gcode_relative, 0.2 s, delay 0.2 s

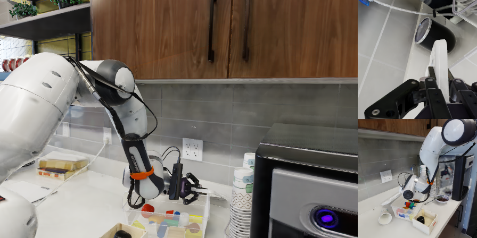R 731 -41 141, 72 -65 -26, -48 -18 -86, 14. Camera -70 -408 545, 84 53 -11, 53 -85 3

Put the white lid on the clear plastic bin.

G91 G1 X0.1 Y-0.1 Z2.4 A0.1 B-0.2 C0.3 S0.2
